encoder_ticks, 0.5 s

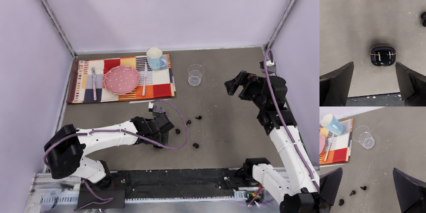R joints 2 48 44 -14 -9 20, 313 -254 248, 92 20 -33, 6 -92 -38, 89. L joints -62 81 48 -39 -23 -49, 169 87 66, 48 -6 -87, -15 -99 -1, 75. Camera -179 29 951, 50 3 -87, -1 -100 -5
2074,2595,2545,1892,1944,2280,89,1342,2965,2595,1604,1781,1491,75

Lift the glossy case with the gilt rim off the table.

2074,2595,2545,1892,1944,2280,89,1285,3008,2592,1626,1760,1422,75
